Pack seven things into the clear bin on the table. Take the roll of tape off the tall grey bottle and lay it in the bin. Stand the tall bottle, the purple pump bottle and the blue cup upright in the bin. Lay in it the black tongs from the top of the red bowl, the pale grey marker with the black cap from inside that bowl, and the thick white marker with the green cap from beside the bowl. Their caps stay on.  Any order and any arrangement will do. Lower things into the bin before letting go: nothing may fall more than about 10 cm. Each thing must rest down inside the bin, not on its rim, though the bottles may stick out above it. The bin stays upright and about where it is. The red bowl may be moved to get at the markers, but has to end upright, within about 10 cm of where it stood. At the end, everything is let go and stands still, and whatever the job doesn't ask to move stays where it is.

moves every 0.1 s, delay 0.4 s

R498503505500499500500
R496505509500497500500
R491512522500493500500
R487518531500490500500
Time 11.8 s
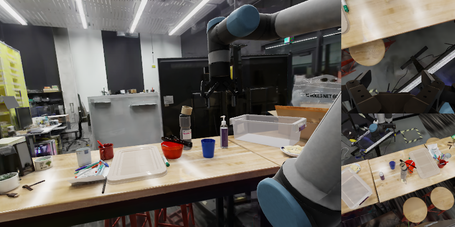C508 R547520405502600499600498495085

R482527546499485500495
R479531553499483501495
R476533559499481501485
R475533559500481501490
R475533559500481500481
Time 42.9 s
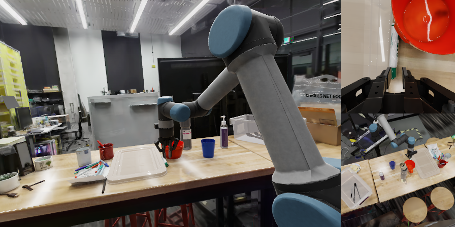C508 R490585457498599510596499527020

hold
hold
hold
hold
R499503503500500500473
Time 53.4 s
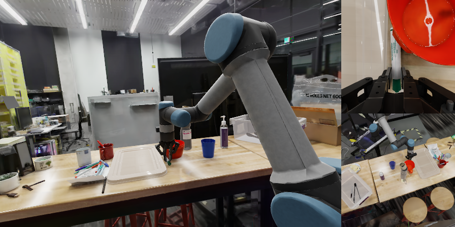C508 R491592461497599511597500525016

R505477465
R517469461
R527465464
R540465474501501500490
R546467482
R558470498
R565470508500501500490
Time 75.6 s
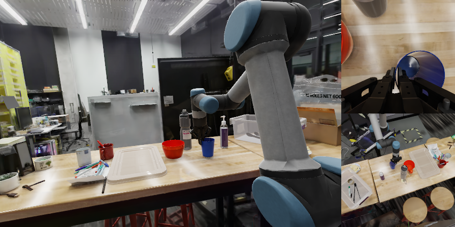C508 R540576479507598518599491513005

R500492501
R501494500
R501496501
R500496501
R500497500
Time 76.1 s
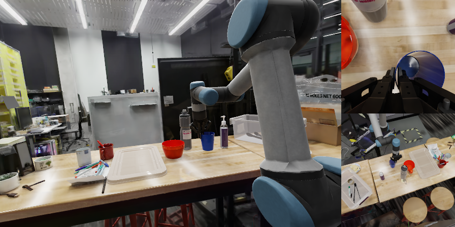C508 R540568479507598518599490513005

R501498500
hold
hold
hold
hold
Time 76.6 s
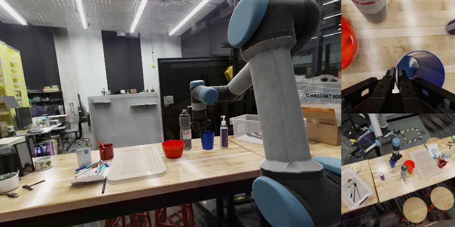C508 R540567479507598518599490513005

R506497502
R512494503
R529486509500501499495
R542480513
R558473518500503499495
R564470520500503499495
R568469522501503498495
R568469523501503498495
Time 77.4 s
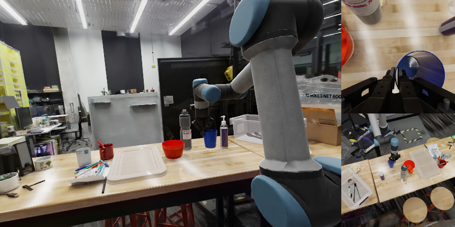C508 R546564481508598518599490512005

R569470522501503499495
R569470523500503499495
R569471523500502499495
R569471524500503498495
R570474523500503499495
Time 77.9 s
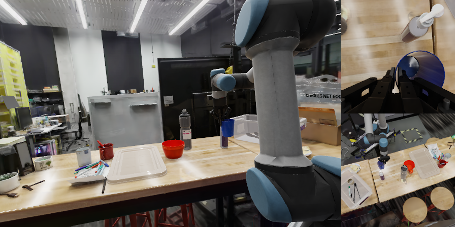C508 R575551490511598518599488508005

R570476523500503499495
R571480524500503499495
R571483524500503499495
R573490524500503500495
R574494524500503501495
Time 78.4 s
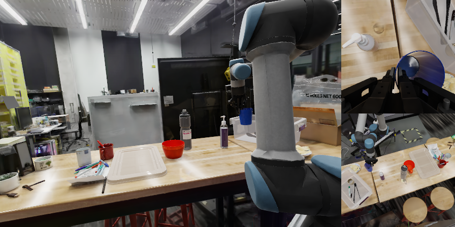C508 R607538500513598518599486503005

R574504524499504501495
R573511524499504501495
R570525523499504502495
R568532522500503502495
R564542520500503503495
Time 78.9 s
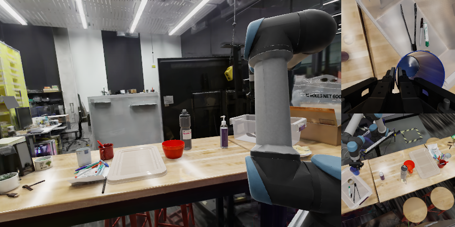C508 R639531510514597518599486499005

R562545519500503502495
R554555517500503502495
R547561514499503502495
R531562509
R520558506
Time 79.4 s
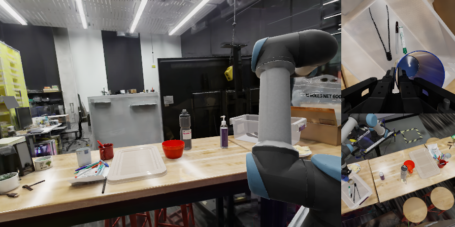C508 R670542519513598517599488493005

R508548503
R504540501
R500528500
R500522499
R500514499
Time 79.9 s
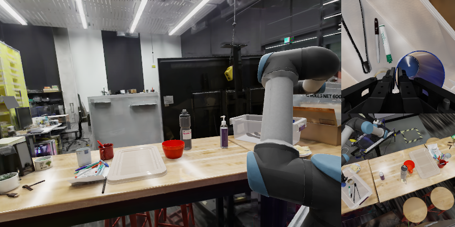C508 R686566524511598516599490490005

R500510499
R500507500500500501523
R500506500500500501523
R500506499500500501523
R500504499499500500512
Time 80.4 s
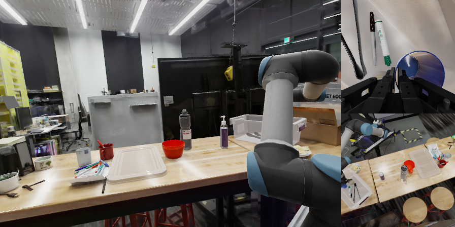C508 R686575524511598516599490490005

R500502499
hold
hold
hold
R499493500
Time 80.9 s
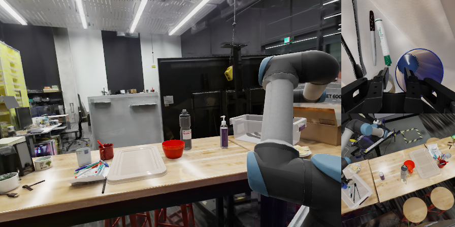C508 R686577524511598516599491490028

R499487500
R495469498
R491454496501499500500
R477443494502496501500
R465443493502492502500
R449450491502489503510
R441457490503487503510
